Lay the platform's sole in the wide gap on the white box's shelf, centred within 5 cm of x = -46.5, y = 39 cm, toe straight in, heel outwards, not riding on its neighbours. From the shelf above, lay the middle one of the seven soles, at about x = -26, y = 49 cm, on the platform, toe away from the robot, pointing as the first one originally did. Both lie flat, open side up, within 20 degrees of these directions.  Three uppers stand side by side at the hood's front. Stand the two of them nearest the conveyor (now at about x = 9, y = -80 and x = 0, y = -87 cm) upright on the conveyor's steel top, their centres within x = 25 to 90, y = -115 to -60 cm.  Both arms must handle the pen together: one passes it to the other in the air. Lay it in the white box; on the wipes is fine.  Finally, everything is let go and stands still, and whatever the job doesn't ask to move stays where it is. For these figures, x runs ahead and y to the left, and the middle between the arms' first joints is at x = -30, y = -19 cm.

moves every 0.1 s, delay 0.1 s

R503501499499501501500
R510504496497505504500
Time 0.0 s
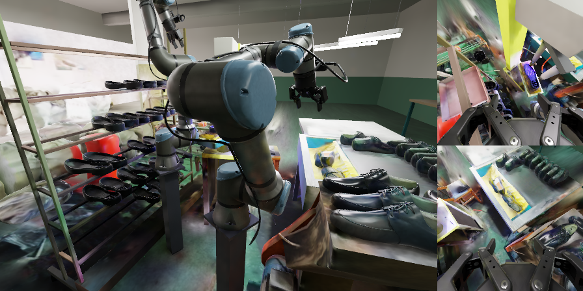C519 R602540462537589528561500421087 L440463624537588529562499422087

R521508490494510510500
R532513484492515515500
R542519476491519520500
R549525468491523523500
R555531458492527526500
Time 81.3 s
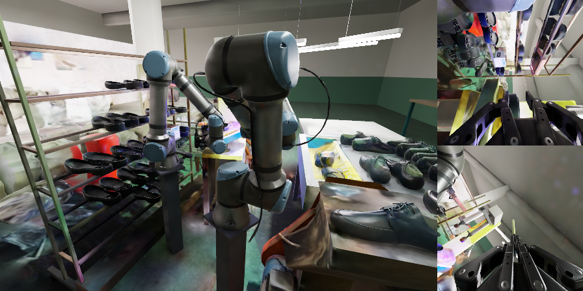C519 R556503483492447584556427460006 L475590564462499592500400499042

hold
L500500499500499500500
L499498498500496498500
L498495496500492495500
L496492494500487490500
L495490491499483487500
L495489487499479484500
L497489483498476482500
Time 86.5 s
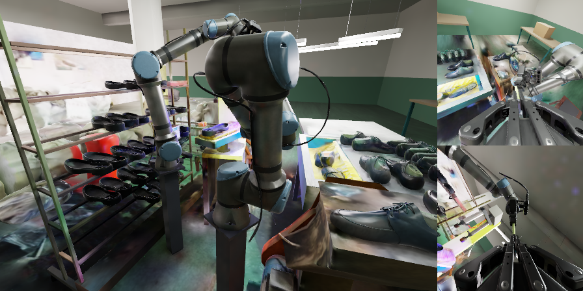C519 R556503483491447584556427460006 L550491496538565435427479435008

L501499500500500500493
L501499500500500500493
R500499500500500500540
R500499500500500500540
R500499500500500500540
R499499500500500500540
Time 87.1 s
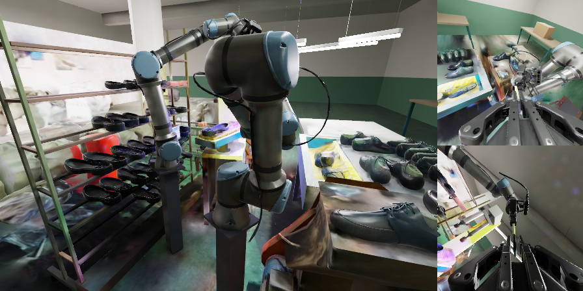C519 R556503483492447585556427460033 L550491496538565435427479435008

R499499500500500500540
R500500500500500500540
R500501500500500500528
R500501500500500500515
hold
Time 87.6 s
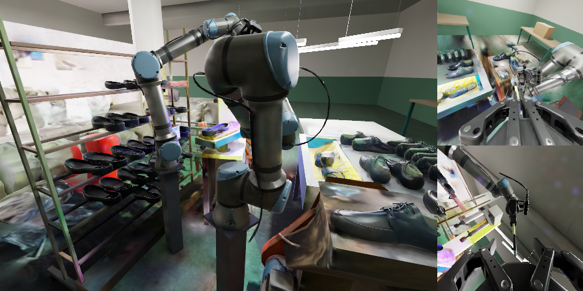C519 R556503483492447584556427460087 L550491496538565435427479435008

hold
hold
L499504505501498500493
L496512518504495501493
L491525538509490501493
L484537559514485503493
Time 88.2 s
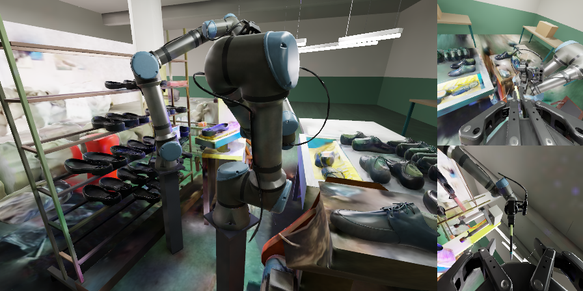C519 R556503483492447584556427460087 L549495502541569440431481431008

L476548576518479504493
L466556590521475505493
L456562599523471506493
L444566604524467507493
L432567604524464508493
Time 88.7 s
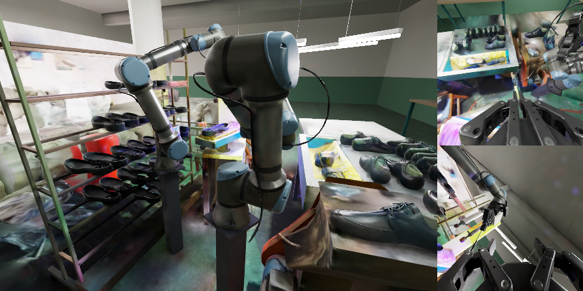C519 R556503483492447584556427460087 L532520543550585485465504406008

L421566600525462509493
L412563592524462510493
L407559580523461510493
L405553566520463510493
L409546551519465509493
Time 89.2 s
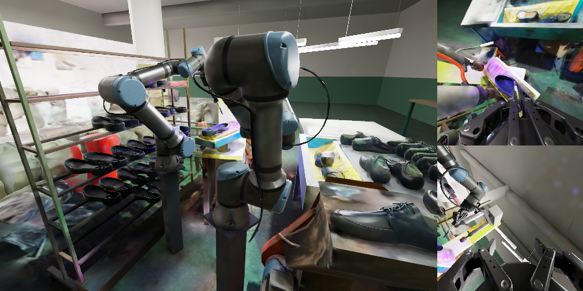C519 R556503483492447584556427460087 L493548583527586543520539410008

L417540537516469508493
L431533525513474507493
L447524515509481505493
L467514508506488504493
L485506503503495502493
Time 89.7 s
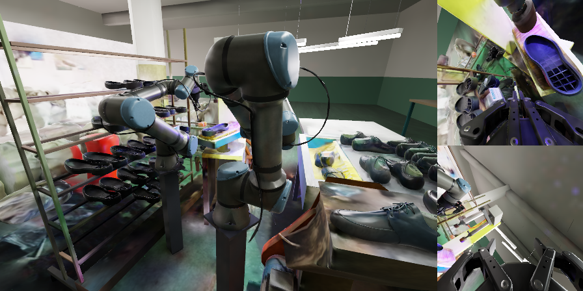C519 R556503483492447584556427460087 L463561594498577564545557432008

L497502501
hold
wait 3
L500501502500499499493
L499501509501495498493
L497501520502490496493
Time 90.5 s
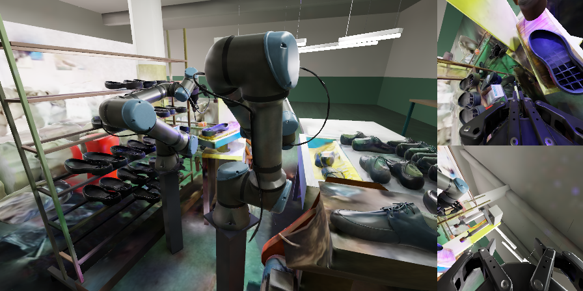C519 R556503483492447584556427460087 L463562595497576565547558434008

L495503530504485494493
L493504539505481492493
L490506545507477490493
L487508551508474489493
L483512553510471488493
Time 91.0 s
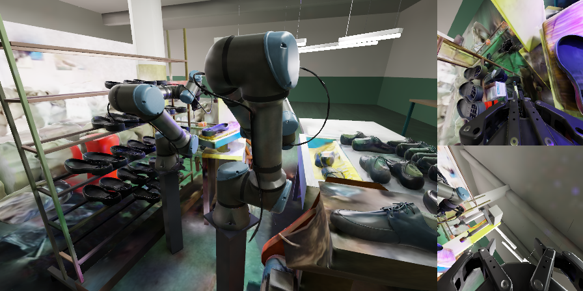C519 R556503483492447584556427460087 L459563613486571569572555457008

L481515554511470487493
L477519552512468486493
L474522550514468485493
L471524545515468485493
L469526540516470486493
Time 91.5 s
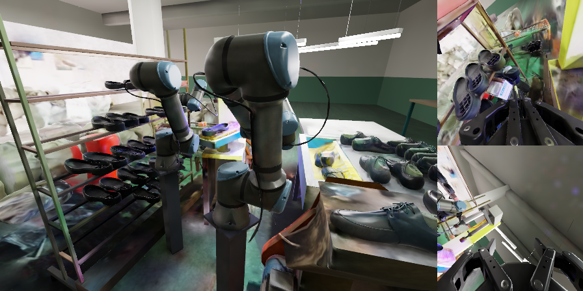C519 R556503483492447584556427460087 L448572636466562571591540509008

L468526533516471486493
L468527527517473487493
L469525521516475488493
L471524516515478490493
L475521511513481491493
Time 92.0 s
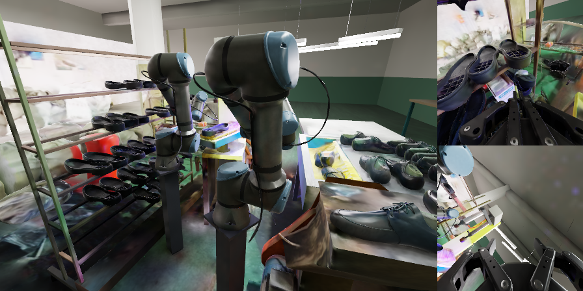C519 R556503483492447584556427460087 L434583648448553567583514554008

L479518507512484493493
L484513504509488495493
L490508502505493497493
L496504500502497498493
L499501500
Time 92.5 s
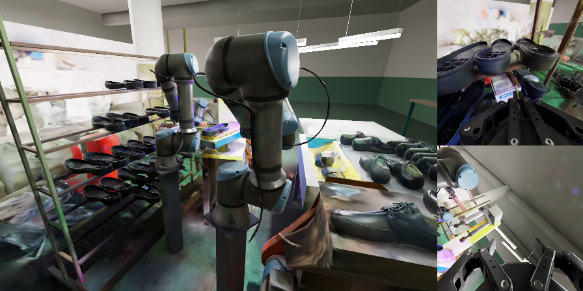C519 R556503483492447584556427460087 L428589650441549564574500568008

hold
hold
hold
L494502504501498501493
L480507514502493503493
L462516525504486506493
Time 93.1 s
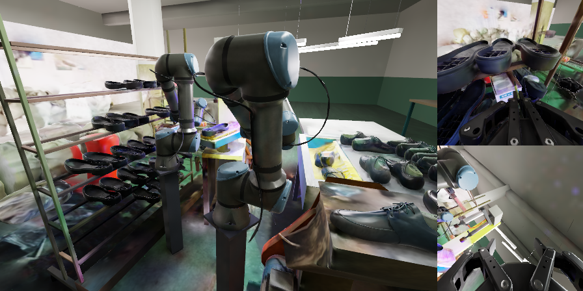C519 R556503483492447584556427460087 L426590652439547563572500570008

L449525530506481507493
L445533525507480508493
L450534516506482507493
L465526507503488505493
L483512502502494502493
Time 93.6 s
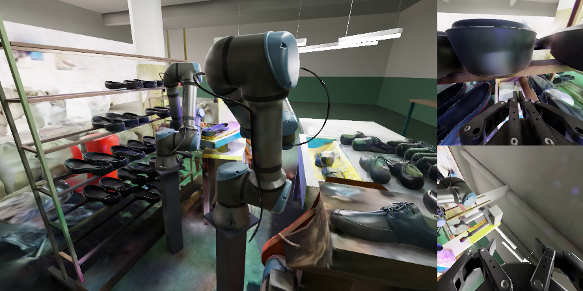C519 R556503483492447584556427460087 L404603661419535547550500587008

L496502500
hold
hold
hold
L500499500500500500521
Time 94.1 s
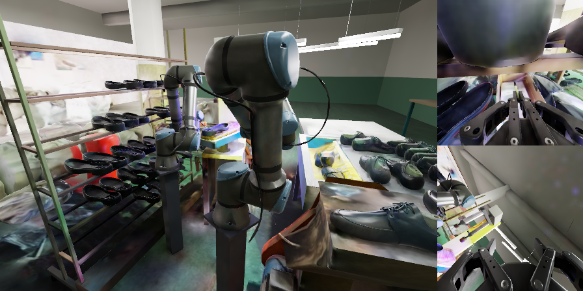C519 R556503483492447584556427460087 L403603661418534546549500587008

L500499500500500500521
L500499500500500500521
L500499500500500500509
hold
hold
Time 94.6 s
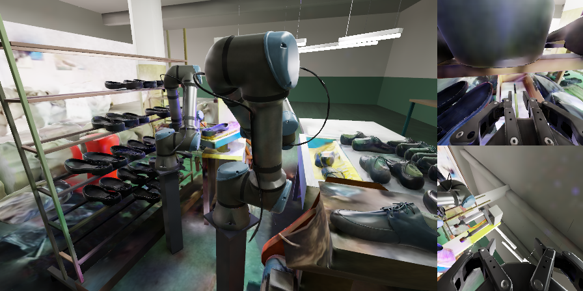C519 R556503483492447584556427460087 L403603661418534546549500587029

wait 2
L506495500499502499500
L520485497498507497500
L539473491496514495500
L552468481494519493500
L556469473493520492500
L549477470494518493500
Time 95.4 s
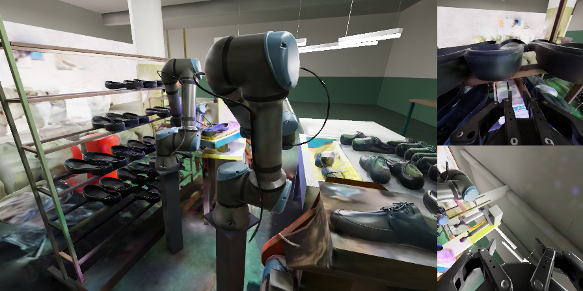C519 R556503483492447584556427460087 L419592656432544559566500575029

L534487477496512495500
L515496488498506498500
L504500497
hold
hold
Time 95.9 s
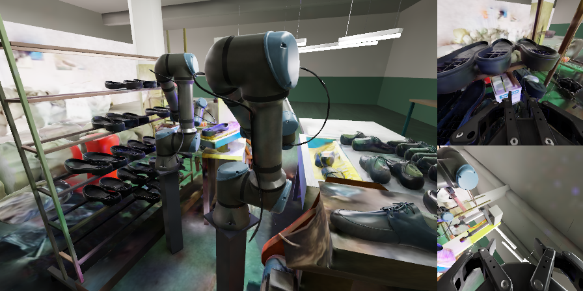C519 R556503483492447584556427460087 L428589650441549564573500568029

hold
hold
L500501500500500500540
L500500499500500500540
L500500499500500500540
L500500499500500500540
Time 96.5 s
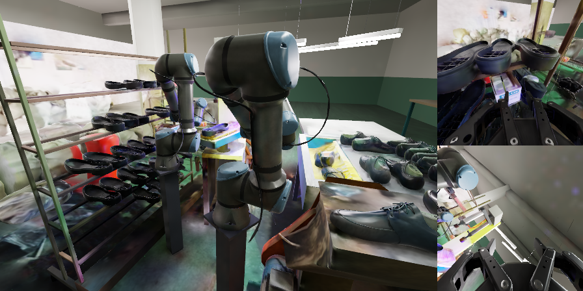C519 R556503483492447584556427460087 L428589650441549564573500568055

L500500500500500500532
L500500500500500500520
L500500500500500500508
hold
hold
